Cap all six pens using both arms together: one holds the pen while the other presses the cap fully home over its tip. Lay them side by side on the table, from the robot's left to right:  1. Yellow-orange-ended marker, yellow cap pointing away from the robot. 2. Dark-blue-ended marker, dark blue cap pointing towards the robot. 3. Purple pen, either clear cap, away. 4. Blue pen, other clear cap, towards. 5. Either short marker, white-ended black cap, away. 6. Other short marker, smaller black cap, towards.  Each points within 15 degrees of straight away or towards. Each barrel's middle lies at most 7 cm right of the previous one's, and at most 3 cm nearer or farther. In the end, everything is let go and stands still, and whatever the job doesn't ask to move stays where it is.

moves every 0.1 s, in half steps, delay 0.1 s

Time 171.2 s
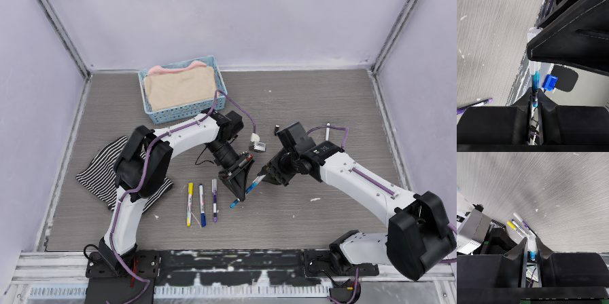C560 R521712349465587534564548440014 L507710331561550439537414466008

R483500467486490509490 L518498524512498487493
R483500467486490509490 L516498526512498487493
R487498475491492508490 L513498518509500489493
R490498482492494506490 L509500514508500494493
R496498493495498504490 L504500507505500496493
R501498502500500503490 L498502501500500500493
R505498509501504502490 L496502495498500501493
R510496515503506500490 L494502492497502505493
R509498514503506500490 L494502492
R506496510 L495502494498500504493
R506496510503504500514 L496502495
R508496512503504500512 L496502495
R508496512503504500511 L493502495
R510498515504506499500 L492502494
R519490516506508495500 L492500491
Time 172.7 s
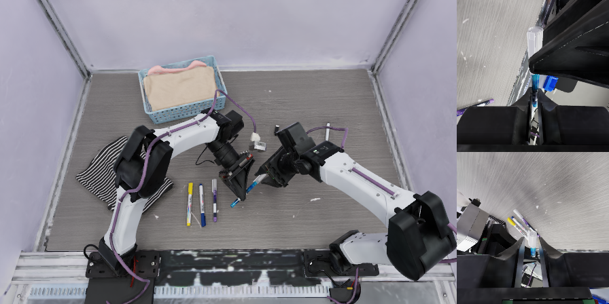C560 R520711348463587532563549440025 L508710331562551440536414465008

R524480513506508495500 L492500491
R533456511506508495500 L494500492
R540432513507506496500 L494498492
R542412522509504495500 L496496495
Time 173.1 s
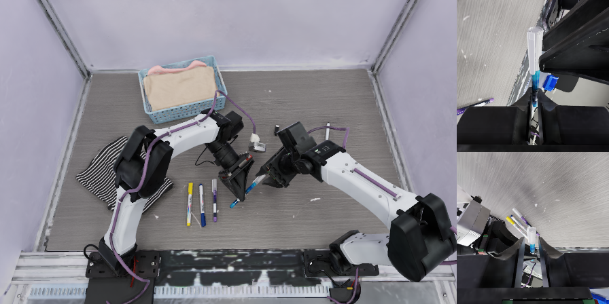C560 R521709347463588531564548440025 L507711331561551439537414465008

R545408525508502491500 L497496497
R541420520504500489500 L499496498
R536430524503494482510
R534440534502492477510
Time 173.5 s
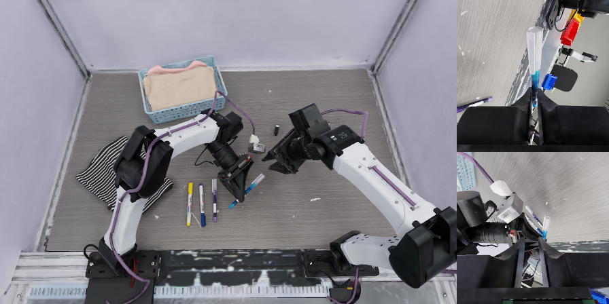C560 R525693352463585537563552443026 L507711330560551439539414466008

R530444542502490475507
R525456560505488469500
R521468571507486465500
R516478578509484464500
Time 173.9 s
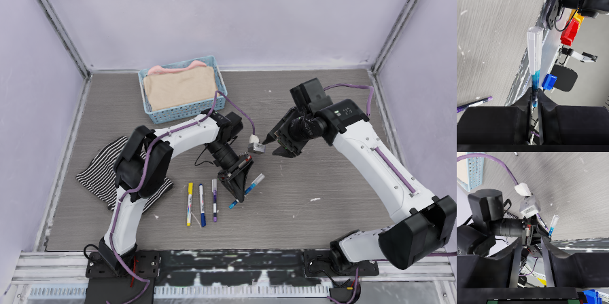C560 R525682359466587537571549449034 L507711330560551439539414467008

R511498585510484463500
R507510586512484461500
R501516588513484463500
R493528587513484463500
